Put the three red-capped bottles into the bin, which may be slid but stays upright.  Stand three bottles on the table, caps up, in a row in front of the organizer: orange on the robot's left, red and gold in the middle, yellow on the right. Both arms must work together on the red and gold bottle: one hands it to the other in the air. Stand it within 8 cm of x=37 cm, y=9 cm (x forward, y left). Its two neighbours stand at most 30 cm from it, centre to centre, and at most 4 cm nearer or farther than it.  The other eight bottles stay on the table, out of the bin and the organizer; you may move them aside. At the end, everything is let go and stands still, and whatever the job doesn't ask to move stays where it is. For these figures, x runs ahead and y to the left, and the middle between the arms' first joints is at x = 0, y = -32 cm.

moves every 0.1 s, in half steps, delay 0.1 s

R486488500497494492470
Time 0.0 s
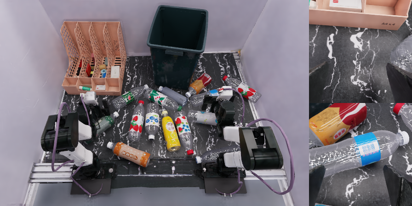C560 R574718383501531595600501498088 L421724382504528596600491498089

R472478500494486483470
R453464499491478472478
R443444503493474465500
R439446502489472460500
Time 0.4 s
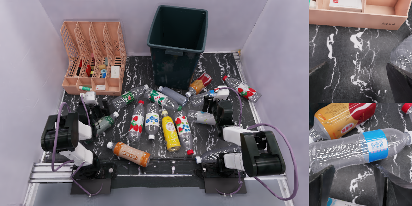C560 R569717381496536593600495507059 L421724382504528596600491498089

R441462495481474456500
R445480487477474455500
R446486480476474453500
R449486478476474453500
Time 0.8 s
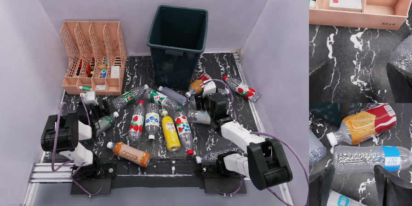C560 R557711381487543589594478525059 L421724382504528596600491498089

R450480476479474453500
R452476475481474453500
R455482472483474455500
R459488468481474453500
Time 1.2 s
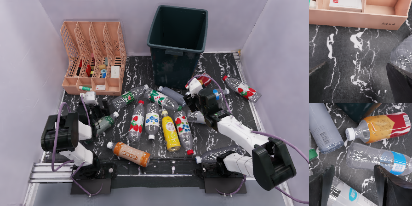C560 R547708377482555582582463543059 L421724382504528596600491498089

R462494465481474453500
R466492461483472452500
R469490458486470455500
R473490453487470453500
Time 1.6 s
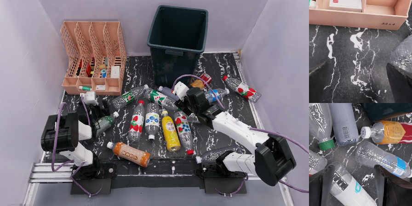C560 R540707371481565573565452559059 L421724382504528596600491498089

R477490452489468455500
R480492449491468455500
R484494448493466456500
R489494446493466456500
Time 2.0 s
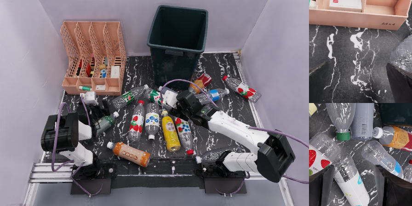C560 R534707363481573565542446573059 L421724382504528596600491498089

R490494448494464458500
R493492448496464459500
R497492446497462458500
R500492446498462459500
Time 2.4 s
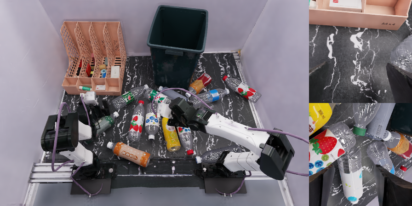C560 R531707354483579558515444581059 L421724382504528596600491498089

R501490448498462459500
R505488449500462460500
R507486450498462462500
R508486452498460462500
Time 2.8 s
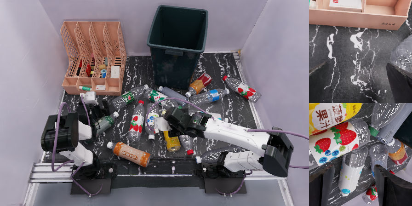C560 R530708344486584552484446583059 L421724382504528596600491498089

R510486453498460462500
R510486453500458463500
R511486455501458462500
R513486456500458460500
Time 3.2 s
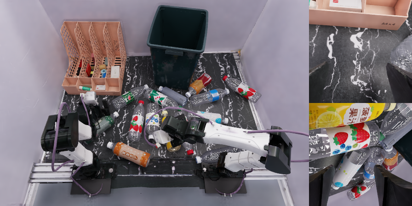C560 R530708337488587547461452579059 L421724382504528596600491498089

R515484459500460460500
R515484462500460460500
R518486462500458460500
R518484462498458459500
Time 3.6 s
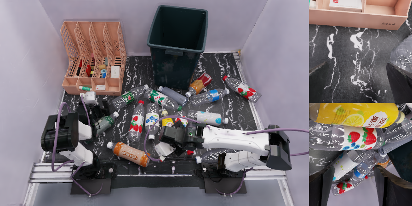C560 R530707331493590544438462568059 L421724382504528596600491498089

R518482465498458459500
R517482466498458459500
R518484465498456459500
R521486465497456458500
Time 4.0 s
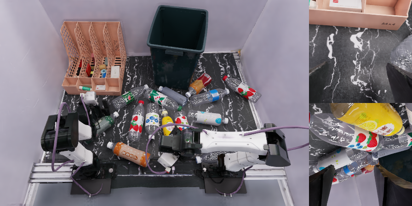C560 R530706325498591541420474554059 L421724382504528596600491498089

R521484465497456458500
R520484466494456458500
R521484465494456458500
R523486466494456458500
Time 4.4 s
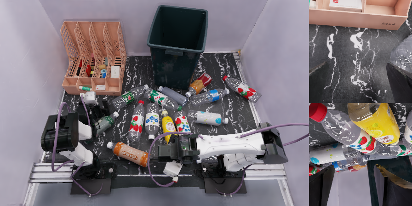C560 R529705319505591540406491532059 L421724382504528596600491498089

R525488466494456455500
R525490469494456455500
R527490470494456455500
R528496472494456455500
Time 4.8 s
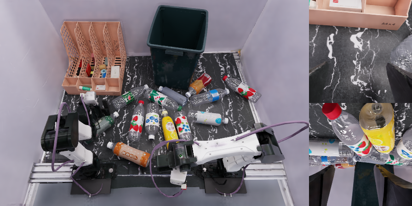C560 R529705315511591540401506514059 L421724382504528596600491498089

R530500473494456455500
R534512480494460458500
R537524489496466459500
R538520496498476467500
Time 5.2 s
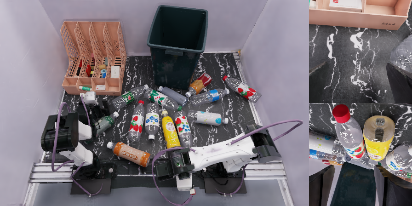C560 R530706311516590541402521493059 L421724382504528596600491498089

R538526501500484472500
R531522503500488480500
R527524504499492484500
R524520504499494487500
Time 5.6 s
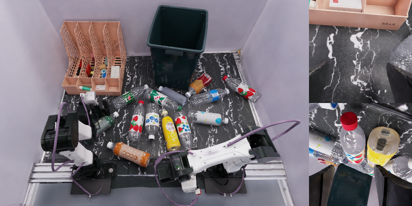C560 R533710311521588542405529486059 L421724382504528596600491498089

R521518504500496489500
R520516506500496492500
R521516507500498492500
R521516507500498492500
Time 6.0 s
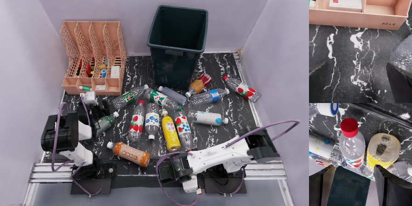C560 R533714311521588542406530484059 L421724382504528596600491498089

R520508506500500492500
R518502507500500492500
R517498506501500493500
R518498507501500490500
